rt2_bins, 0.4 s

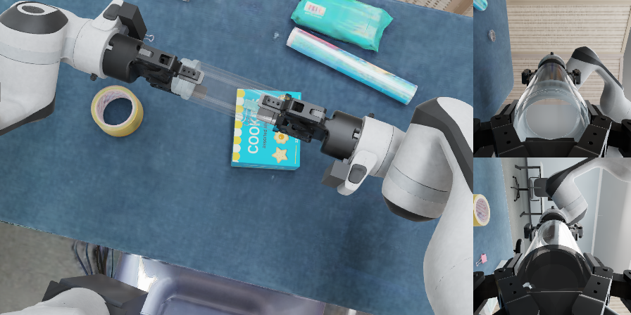R 484 36 278, -1 100 0, 0 0 100, 65. L 483 157 280, 1 -100 0, 0 0 100, 65. Camera 243 -6 1086, 18 7 -98, 36 -93 0

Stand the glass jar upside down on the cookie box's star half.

0 129 128 126 128 128 128 181 126 136 128 128 128 128 1
